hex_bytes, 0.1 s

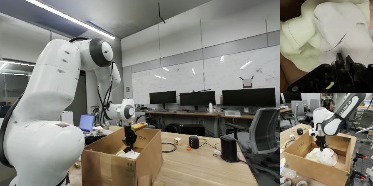R -87 362 804, 0 100 0, -57 1 -82, 8. Camera 538, 0 -3 100, 100 6 0

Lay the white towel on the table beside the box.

8167EE6C68407FE8B9FFF
